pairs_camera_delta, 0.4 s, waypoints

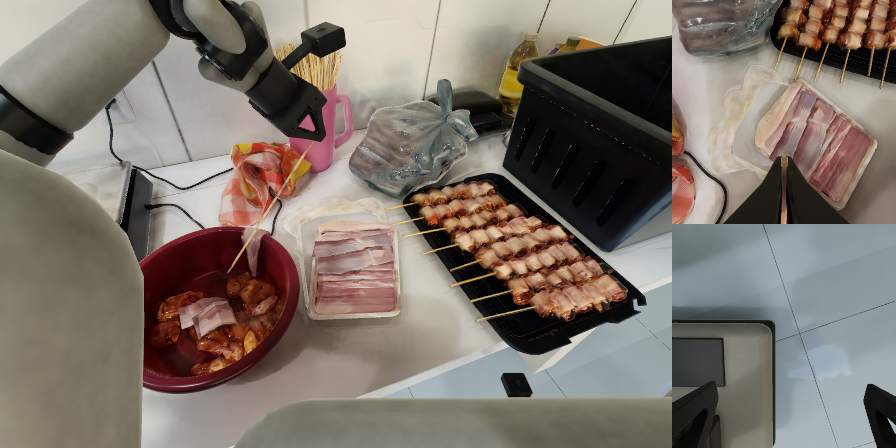R 351 431 682, 2 46 89, 100 -1 -2, 89. L -26 -135 494, 50 33 80, 58 56 -59, 2. Base. Camera 542, -1 -70 -71

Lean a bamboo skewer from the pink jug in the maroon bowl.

R: position x=+0 y=+0 z=+0 rotation rx=-0.1 ry=+0.1 rz=+0.0 | L: position x=+10 y=+104 z=+32 rotation rx=-6.9 ry=-1.8 rz=+18.1 grip=-2 | base forward=+0 left=+0 turn_left=+0.0
